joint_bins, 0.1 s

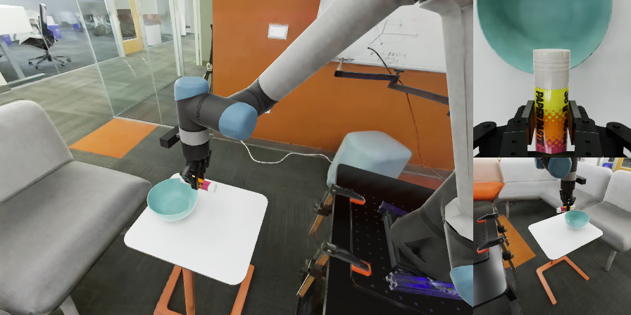R joints -191 -58 108 -140 -90 -11, 590 22 171, 0 0 -100, 0 -100 0, 27. Camera 326 410 620, 28 -75 -61, -92 -39 6

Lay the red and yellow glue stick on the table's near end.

126 132 136 116 128 126 0
